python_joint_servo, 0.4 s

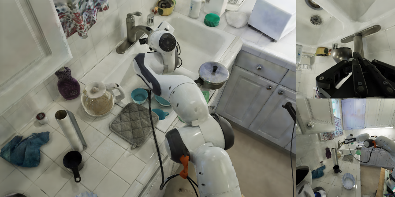R joints -13 57 -2 -52 6 161 -3, 935 -245 379, 77 -19 -61, 25 97 1, 0. Camera 78 227 1215, 51 -28 -81, -48 -88 0
arm.servo_j([-0.235, 0.993, -0.037, -0.903, 0.102, 2.818, -0.049])
arm.gripper.move(0.000)

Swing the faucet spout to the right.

arm.servo_j([-0.281, 1.076, -0.031, -0.883, 0.116, 3.049, -0.069])
